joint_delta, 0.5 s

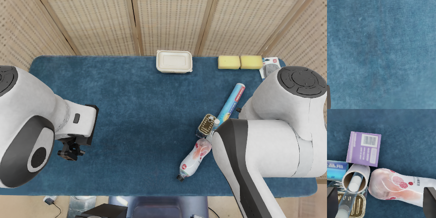R joints -2 -24 10 -142 -1 116 71, 398 -207 291, -5 -9 -99, -95 32 2, 69. L joints 1 -40 1 -153 -1 112 44, 330 259 307, -2 -2 -100, -100 -5 2, 85. Camera 244 16 866, 35 3 -94, 14 -99 1

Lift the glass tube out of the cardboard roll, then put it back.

R479648558622459480711492
